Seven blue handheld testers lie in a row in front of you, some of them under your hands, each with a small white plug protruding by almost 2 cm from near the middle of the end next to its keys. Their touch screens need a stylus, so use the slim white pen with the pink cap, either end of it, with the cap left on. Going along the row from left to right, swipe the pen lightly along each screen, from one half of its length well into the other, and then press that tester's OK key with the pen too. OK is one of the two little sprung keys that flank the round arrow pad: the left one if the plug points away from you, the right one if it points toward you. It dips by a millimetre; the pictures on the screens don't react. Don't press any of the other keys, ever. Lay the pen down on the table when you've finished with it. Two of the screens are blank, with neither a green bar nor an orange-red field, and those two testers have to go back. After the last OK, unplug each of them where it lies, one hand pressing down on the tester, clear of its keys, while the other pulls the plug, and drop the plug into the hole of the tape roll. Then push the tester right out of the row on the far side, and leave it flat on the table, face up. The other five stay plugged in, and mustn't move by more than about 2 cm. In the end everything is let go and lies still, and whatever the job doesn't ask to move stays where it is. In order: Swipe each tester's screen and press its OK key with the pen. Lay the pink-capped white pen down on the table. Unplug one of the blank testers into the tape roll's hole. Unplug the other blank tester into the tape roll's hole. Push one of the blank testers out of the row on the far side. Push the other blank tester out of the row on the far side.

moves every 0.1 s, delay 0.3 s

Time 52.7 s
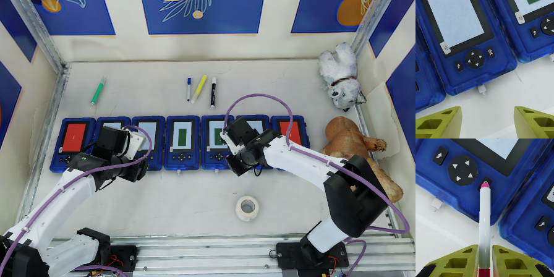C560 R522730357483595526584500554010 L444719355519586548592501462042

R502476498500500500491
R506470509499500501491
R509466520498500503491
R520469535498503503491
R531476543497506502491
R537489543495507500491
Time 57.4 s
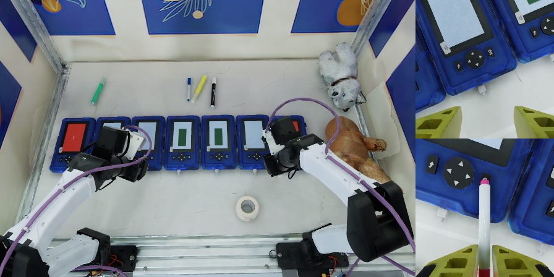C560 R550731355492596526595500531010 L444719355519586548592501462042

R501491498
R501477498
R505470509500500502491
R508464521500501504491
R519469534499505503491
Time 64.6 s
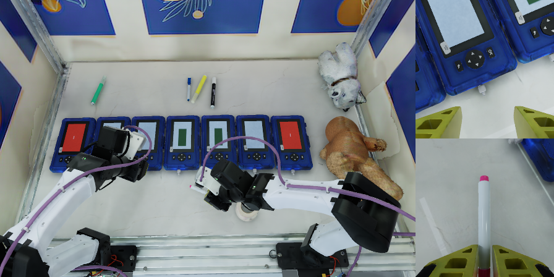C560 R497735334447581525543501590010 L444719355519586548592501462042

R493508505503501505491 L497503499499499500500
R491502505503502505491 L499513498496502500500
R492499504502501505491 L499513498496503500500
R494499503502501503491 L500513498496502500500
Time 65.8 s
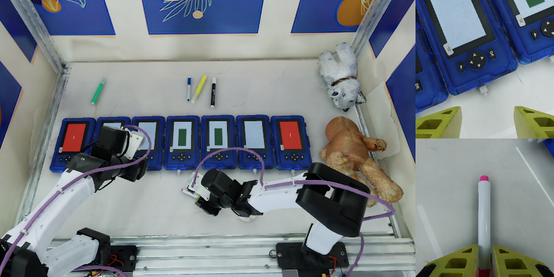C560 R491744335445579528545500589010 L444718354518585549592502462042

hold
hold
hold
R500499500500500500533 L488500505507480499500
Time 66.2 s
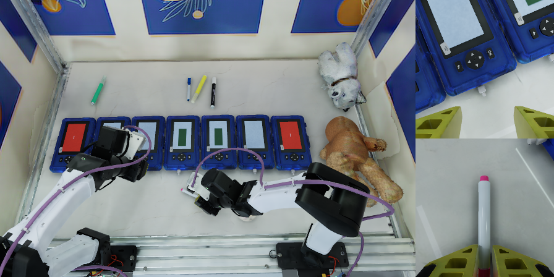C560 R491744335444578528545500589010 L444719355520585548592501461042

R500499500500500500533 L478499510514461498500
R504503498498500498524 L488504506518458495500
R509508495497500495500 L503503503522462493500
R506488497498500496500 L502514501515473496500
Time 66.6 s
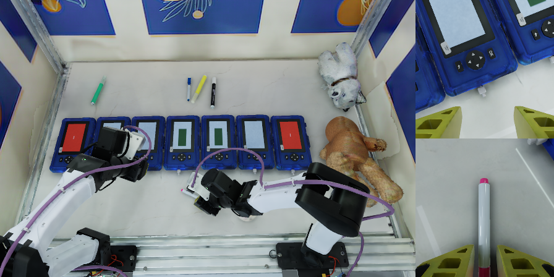C560 R491744335444578528545500589029 L443721355517585550595500467042

R503469499499500498500 L492523501508479500500
R505461500496502498460 L486517506504486501500
R503454504495505500460 L491512506502493501500
R493453515490512503480 L495500508504496500500
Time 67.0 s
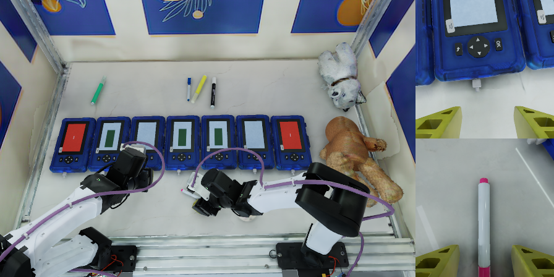C560 R492744335445579528545500589042 L445728351505580560600500491042

R486456523486518504500 L497496507504497499500
R474459541484526506500 L498496505503498500500
R467466554482532508500 L497497503502498500500
R467486556478535506500 L498498502
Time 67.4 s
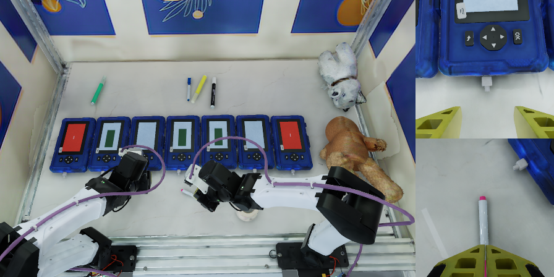C560 R489731337445579528550504586000 L443733352501580560600500498042

R471497554475537505500 L497498502
R472503553475537504500 L498498501
R471504555477536503500 L498498501
R469505558481531503500 L498498501
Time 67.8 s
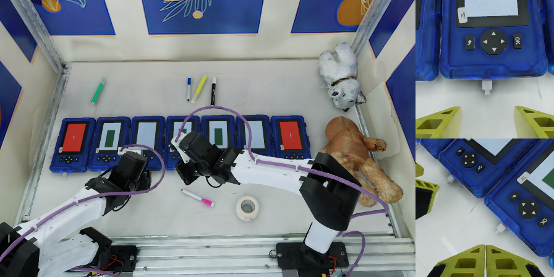C560 R475721354445577533571522566000 L443733352501579561600500498042

R468506559485527502500 L498498501
R465495559491515505500 L498498501
R461484559497506508500 L498498501
R477503540497501504500 L498498501
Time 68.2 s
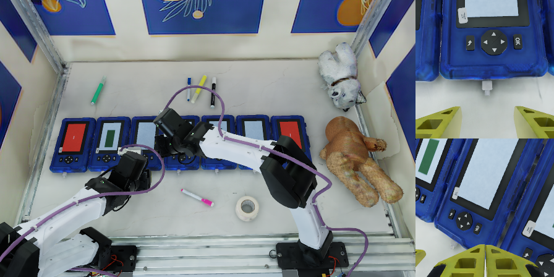C560 R459721372450579535585538536000 L443733352501579561600500499042

R493526520494499498500 L498498501
R504541497492501493500 L499499500
R502539489493503493500
R503522491495503496500
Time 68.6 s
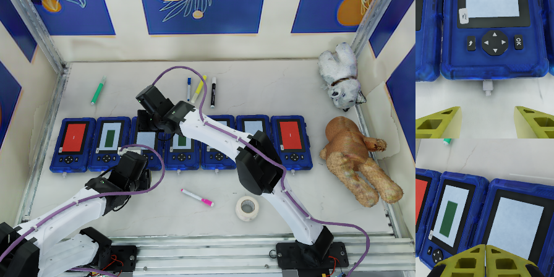C560 R445719391446574541584547527000 L442733352500579561600500499042

R502510492497502497500
R503507496498501498500
R504505499
R505505500
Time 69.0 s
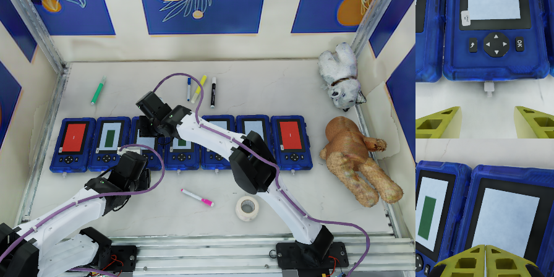C560 R445728390450578538586545523000 L442732353500579562600500499042

R505504501
R504503501
R504503501
R504502501
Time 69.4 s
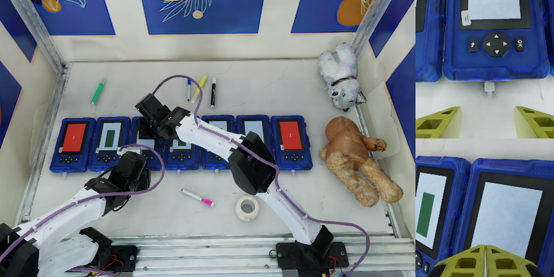C560 R445729389450578537587545522000 L442733353500579562600500500042

R503502500
R503502501
R503502501
R503502500
R502501499
R502501499
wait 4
R501504502 L501505504
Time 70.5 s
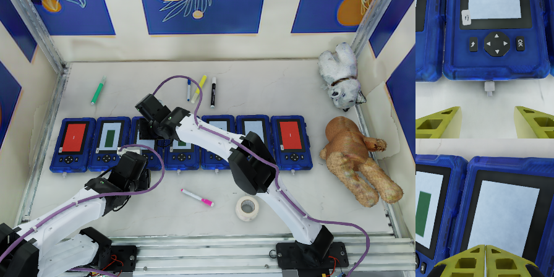C560 R446730388451579537587544522000 L442733352500579562600500500042

R502508504501500499500 L502510508
R503510506500498500500 L502515512
R503510509500495502500 L502518514500500501500
R502510509501495502500 L499514515502498502500
R499508508501495503500 L496510517504498504500
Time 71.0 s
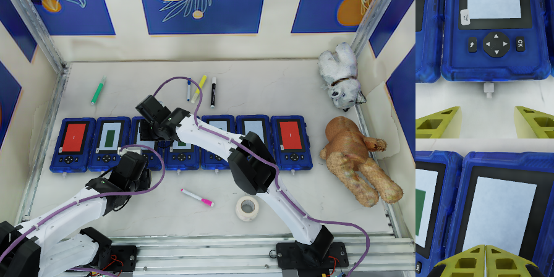C560 R446731388452580536588543521000 L442734353500579561600500500042

R490504501502498504500 L496506516505498503500
R483503495503500504500 L498504514504498503500
R484503496503501504500 L503505508502502500500
R484501496502500504500 L506506504499504498500
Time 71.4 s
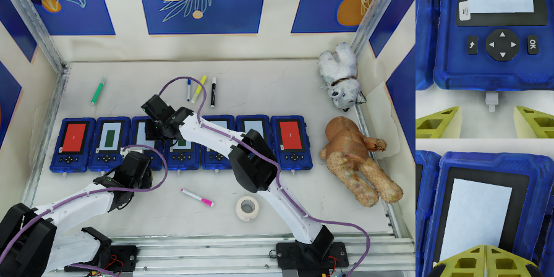C560 R450735390455582535589540521000 L441739356497579561600502503042

R486500497502500504500 L506505502499504498500
R488500500502500504500 L506506501498504498500
R489500501502500503500 L505506501498504499500
R489500501502500503500 L505505501498504499500
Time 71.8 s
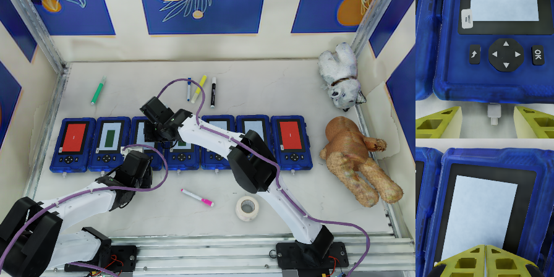C560 R449736389454582536589541521000 L441740358496577563600502504042

R490500500502500503500 L505505501498503499500
R492498500502500503500 L504505500498503499500
R494495501 L504504500498502499500
R498496501 L503501500
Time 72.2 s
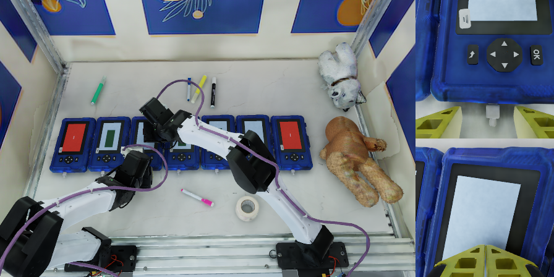C560 R448737389454581536589541521000 L442740358497577563600502503042

R501498501
hold
hold
hold
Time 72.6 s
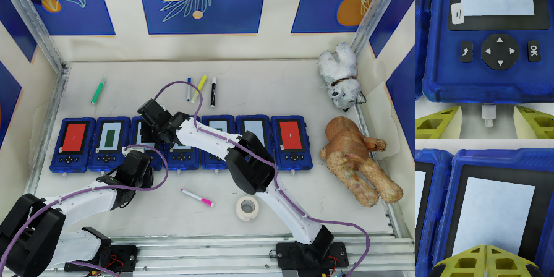C560 R446736389452579538588543522000 L443741358498579562600501501042

hold
hold
hold
R500497501
R500497501
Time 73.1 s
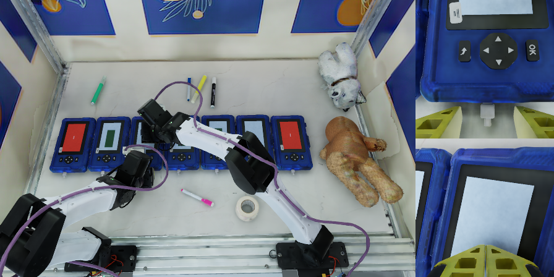C560 R446736389452579537588543521000 L443741358499579562600501501042

R505505501499499498500
R509512501497499497500
R509512501497499497500 L500499501500500500460
R508512499497499497500 L500499501500500500460
R506511498497498497500 L499500500500500500480
R506510499498498498500 L500500500500500500491
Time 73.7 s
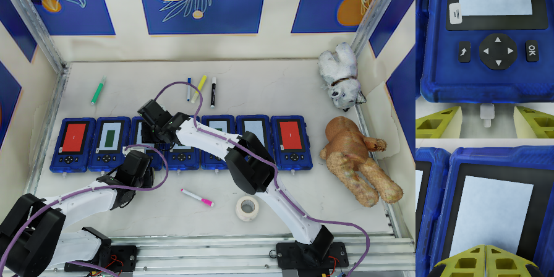C560 R446737389452580537588543521000 L443741358499579562600501501031

R506509499498498498500 L500500500500500500491
R506510498498498498500 L500500500500500500491
R506509498497498497500
R506509498497499497500
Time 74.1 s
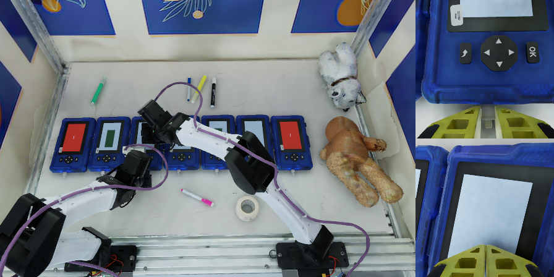C560 R447737389452580537588543521000 L443741358499579562600501501010

R506509498497499497500
R506509498498499497500
R506509498498500497500 L496510488494501502491
R506509497498500497500 L493520475488502504491
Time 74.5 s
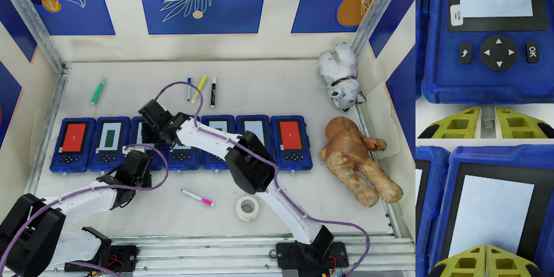C560 R446737389451579536587543522000 L443741358499579562600501501010

R506508498498501497500 L490526466484503505491
R505508498498501497500 L487531458480503506491
R505507498499501497500 L487516456482501507491
R505507498 L487501454485500507491
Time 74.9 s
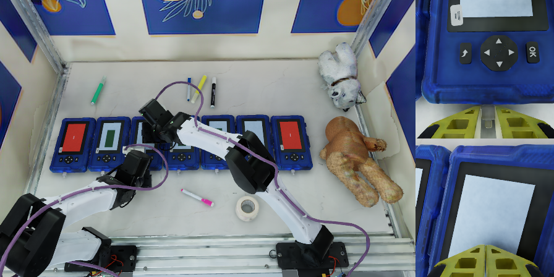C560 R446737389451579536587544523000 L443741358499579562600501501010

R504507498 L489482457491498506491
R504507498 L494464470500497503491
R504475498500501499500 L507453490508494499491
R504443498501501501500 L516451500511492498491
R507426494503501502500 L534466493507501501491
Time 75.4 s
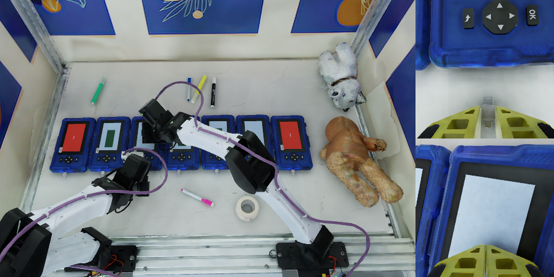C560 R446737389451579536587544523000 L442738350499583556600503498010

R506409493506501506500 L547476485504511504491
R521404496511501509500 L566487477502527503491
R537403500515501511500 L577491475501537500491
R552414499516502509500 L576493477502541498491
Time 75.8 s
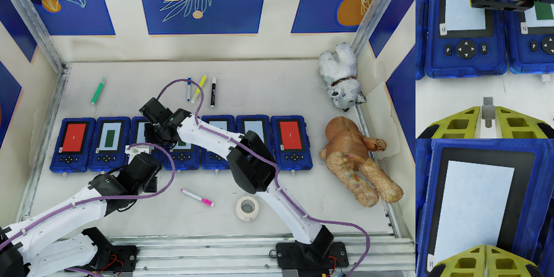C560 R452737386459586531591537520000 L454723349506577564600498494010

R553424504519502510500 L577492479503543496491
R548435505520502509500 L574492479504544496491
R545442502521501508500 L574491478504545496491
R543444504522501508500 L573493478504545496491
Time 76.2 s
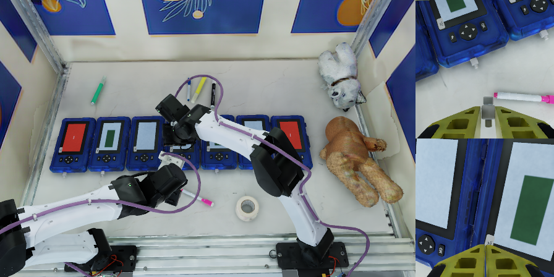C560 R472727379467590529594529517000 L476721341525578557591500459010

R545444506522501507500 L573494477504545496491
R550448506521501504500 L577495479504540495491
R554453505520500501500 L581495481503536494491
R555458504520499499500 L580496480503529493491
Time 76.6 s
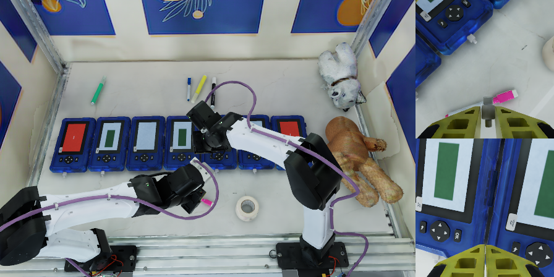C560 R497726371476592532597519515000 L495722335545579542567501426010

R556462503519499498500 L576497479503523493491
R554464501518493498500 L559501482503512494491
R552467498517487497500 L546505489502502495491
R576454503522496500500 L523513493501498497491
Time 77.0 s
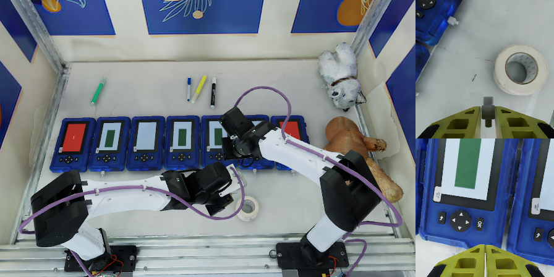C560 R521724366486592537599509514000 L517724330556579526540502409010

R600440507526505504500 L508519496501497498491
R572454506521505506500 L502514501501499498491
R528475502515498504500 L500512502500502497491
R486496505508491502500 L500510502500503498491
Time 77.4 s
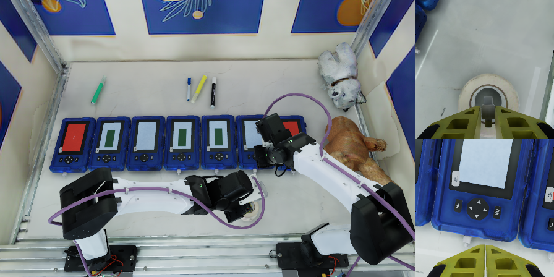C560 R549722361494591542599500513000 L529728326559578522533501406010

R481501512507494502500 L499509500500503498491
R483488521511497503500 L500508498
R485479525515498505500 L500509496
R487472527518499505500 L500508495
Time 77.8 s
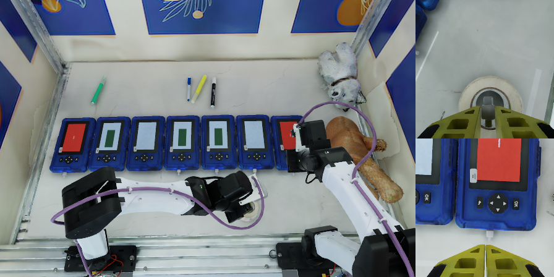C560 R566722357500590544600497505000 L530729327560577522533502406010

R487470528518499505500 L499509495
R487469529518499505500 L499508496
R487469529519499505500 L501504497
R489470528518500505500 L502501499
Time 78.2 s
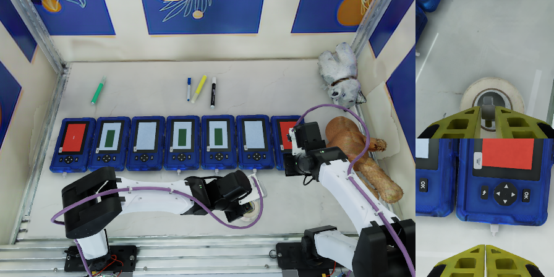C560 R565725355500592540600497507000 L530729327561576522532501405010

R491472526516501505500
R494477522513501504500
R495482518510500503500
R497487513507500502500
